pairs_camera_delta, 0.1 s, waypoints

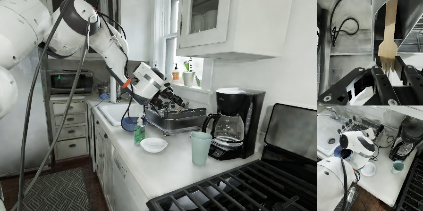R 131 -7 1025, 69 53 49, -45 -22 87, 27. Camera 408, 4 -98 -22

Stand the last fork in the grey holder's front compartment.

position x=-1 y=+1 z=+1 rotation rx=-0.1 ry=-0.1 rz=+0.1 grip=+14
